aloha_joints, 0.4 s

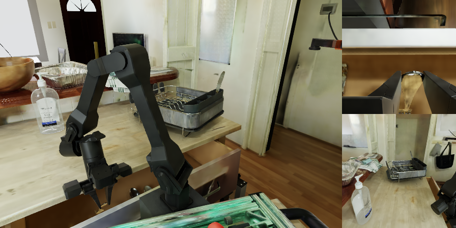R joints 32 111 49 -45 -10 -150, 167 138 -34, -33 1 -94, 1 100 1, 18. Camera -337 258 451, 75 -54 -39, -58 -81 0
[0.552, 1.931, 0.852, -0.781, -0.179, -2.610, 0.21]

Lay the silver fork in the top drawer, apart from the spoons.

[0.564, 1.947, 0.791, -0.656, -0.161, -2.591, 0.00]
